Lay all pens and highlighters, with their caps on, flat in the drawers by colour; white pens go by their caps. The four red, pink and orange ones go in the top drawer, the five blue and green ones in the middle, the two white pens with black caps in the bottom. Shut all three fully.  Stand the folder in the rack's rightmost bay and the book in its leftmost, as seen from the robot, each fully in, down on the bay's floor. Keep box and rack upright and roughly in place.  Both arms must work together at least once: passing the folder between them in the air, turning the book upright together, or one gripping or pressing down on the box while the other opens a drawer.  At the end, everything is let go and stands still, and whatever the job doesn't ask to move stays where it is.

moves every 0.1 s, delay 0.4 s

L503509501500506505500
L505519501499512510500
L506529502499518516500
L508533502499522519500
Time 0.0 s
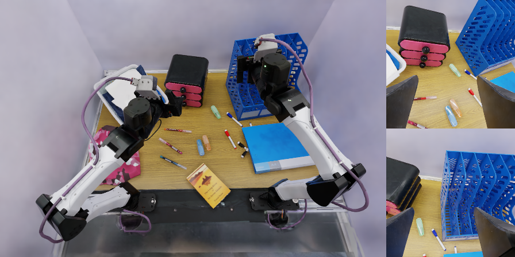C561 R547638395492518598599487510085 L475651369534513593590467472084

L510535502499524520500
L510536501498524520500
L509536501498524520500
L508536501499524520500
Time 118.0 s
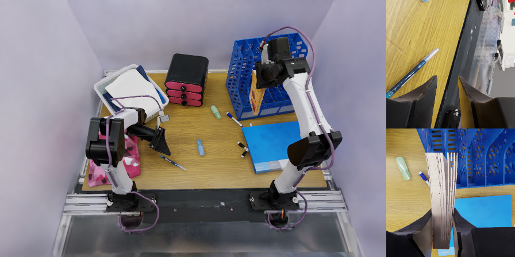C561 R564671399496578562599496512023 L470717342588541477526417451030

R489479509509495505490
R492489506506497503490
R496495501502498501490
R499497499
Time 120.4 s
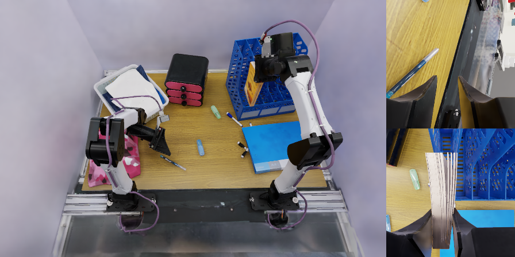C561 R561664402487571569598500518023 L470717342588541477526417451030

R495529538503499500490 L529496490522509493500
R496531534505499501490 L531496491524510492500
R497536524505499501490 L530496493525510491500
R498538517505500501490 L529496494525510490500
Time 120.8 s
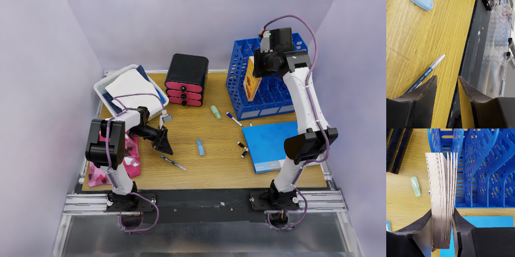C561 R560663408487570570598500518023 L473718343588543479523424440030

R499533514507500502490 L527497494525510490500
R499528513510500502490 L526497494525510491500
R499513514511500502490 L520497496520507493500
R499515513510500502490 L520497496520507493500
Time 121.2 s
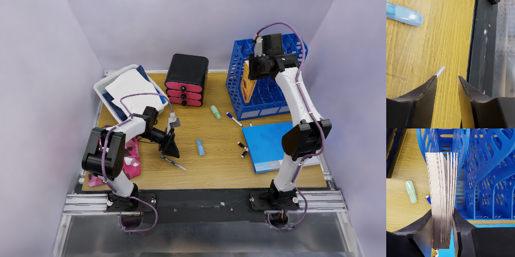C561 R559677415487572568598500518023 L481718340587544479513438423030

R499520512508500502490 L519499496521507494500
R500519508506500502490 L516500495518506495500
R501520506504499501490 L518500495520507495500
R501516506504500501490 L520499496523508494500
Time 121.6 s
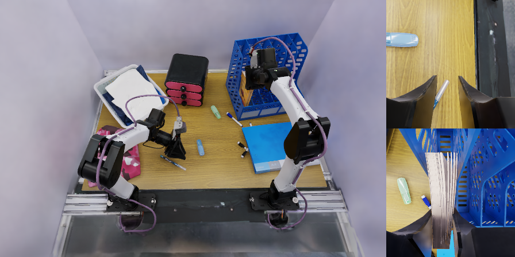C561 R559690414488573568598500518023 L488717339588542480501454411030

R501518504503499501490 L523500494525509494500
R501522501501499501490 L525499493528510493500
R500514501 L525498496530510492500
R500507504 L525498497531510492500
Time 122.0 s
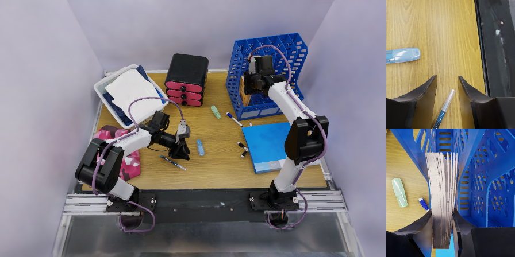C561 R559698414488572568598500518022 L493717338589542480494469405030

R500505503501499501527 L525497498531510491500
R500505502501499501527 L525497498532510491500
R500505502501499501523 L525496498532510491500
R500507499 L526496498532510491500
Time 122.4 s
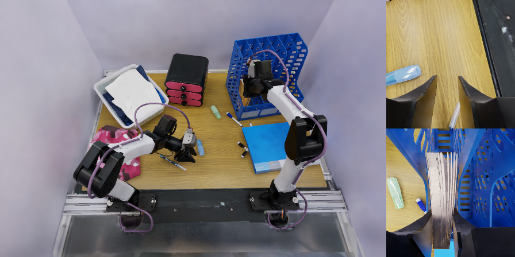C561 R559702414488572568598500518023 L500718335588542480482492402030

R503499486496499500500 L525497496530509491500
R505490473494500499500 L524500493527509492500
R505487473494500499500 L516503494520507494500
R505481467494500499500 L517504496520506494500
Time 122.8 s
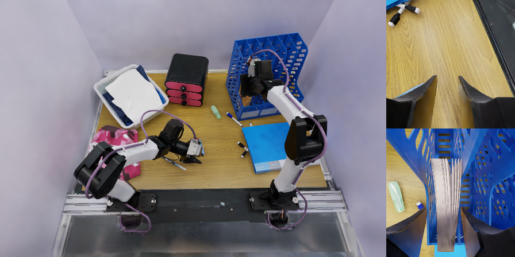C561 R559702416487570571598500519048 L508718333589542480471517406030

R505482463494500499500 L518503498521506494500
R505489465492500499500 L518503497520506494500
R505489460493501501500 L519503497520507494500
R505490457493502503500 L520502499520506494500
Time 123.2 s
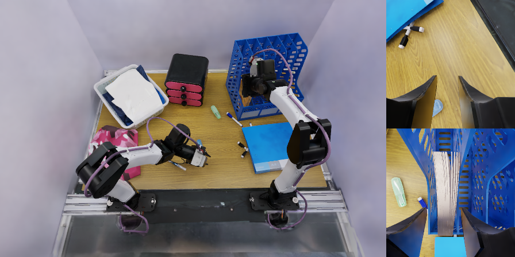C561 R560697412486569571598500519048 L513718332589541481466534412030

R506491452492503505500 L522501498521507493500
R508489456491507511500 L528500498524508492500
R509488462490511516500 L533498500527509490500
R509492466488514520500 L539497502530509489500
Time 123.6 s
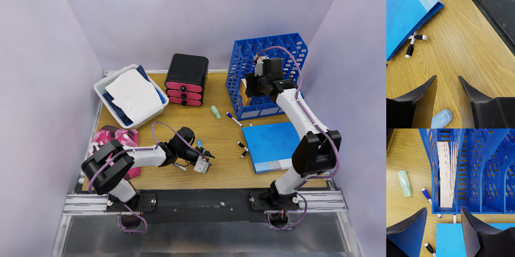C561 R561688404486569571598500519048 L518720331589541481462547420030

R507496468486514522500 L544493505532510487500
R503495468485514525500 L548489508533510486500
R501492469486514526500 L549488509533510485500
R499488469486515527506 L548489508533510485500
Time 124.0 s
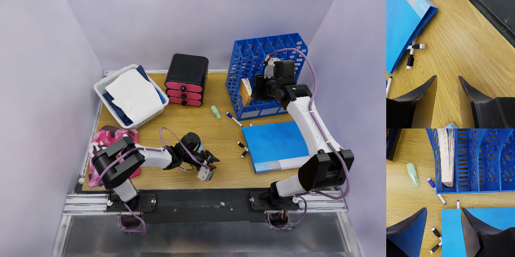C561 R564679393484567573599509513048 L523725329588543480456558432030

R498484469487515528506 L547490506533510485500
R498482470487514528505 L547491505532510485500
R499483471488514527500 L547490505532511485500
R500484472487513527500 L545487505532510486500
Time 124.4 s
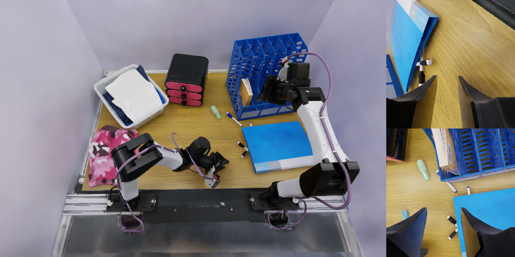C561 R568676386480569570595530498049 L535729330588543480453574452030

R499484472487513526500 L541485504532510486500
R499483473487513526500 L534485502526508487500
R499483473488513527500 L529487499520506489500
R498483472488513527500 L520488499513504491500
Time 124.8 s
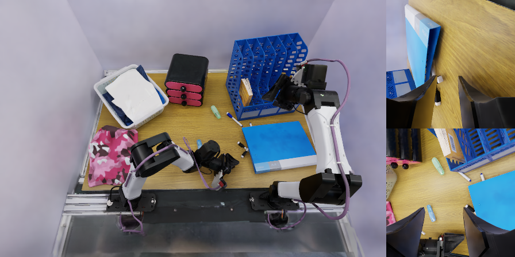C561 R571669379474567570584551482054 L546733331589542481454586477030

R499483472488512527500 L515485498510502492500
R498482472488512527505 L511483498507502493500
R498482473488511528505 L510482498506501493500
R498483473488511527505 L510483497506501493500
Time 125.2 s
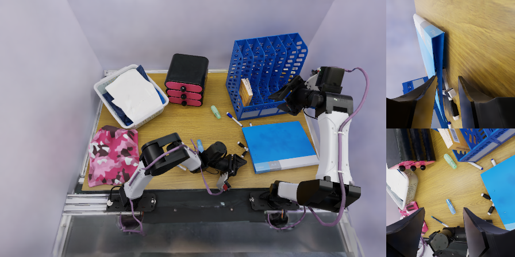C561 R574663372470564570566567466054 L555735332589541481458591498030

R497484475488509525500 L510483497505501493500
R495487479490507522500 L509485498505501494500
R495490483491506519500 L506488499503500495500
R496493486492505516500 L503493501502500497500
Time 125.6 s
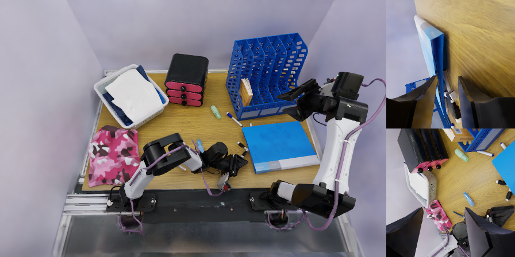C561 R578657365467561572545577455059 L555734332590540482459591501030

R497493489493504513500 L501496501
R498493491494504512500
R497495493494502510500
R498496493494502510500
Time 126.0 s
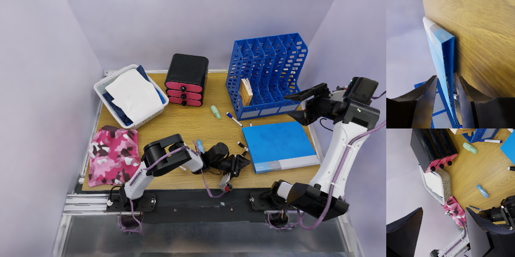C561 R579653360465559573530581449060 L558731332592536482464593505030

R498496493494502510500
R499496493494503511500
R498498495494502510500
R496499496495501509500
